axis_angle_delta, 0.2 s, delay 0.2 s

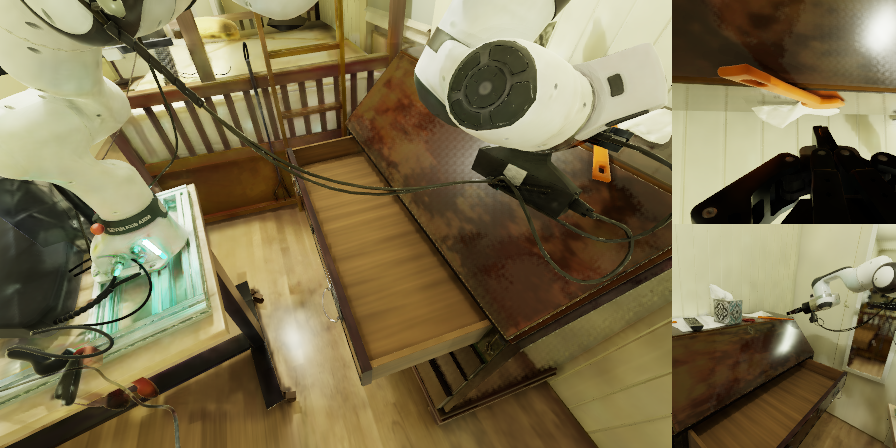R 778 -434 430, 90 8 -42, -9 100 0, 0. Camera 253 -628 667, 25 65 -72, 90 -44 -8

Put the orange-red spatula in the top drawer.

position: 0.2 -0.2 -0.3; rotation: 0.24 0.75 0.62 0.7; gripper: 4.0
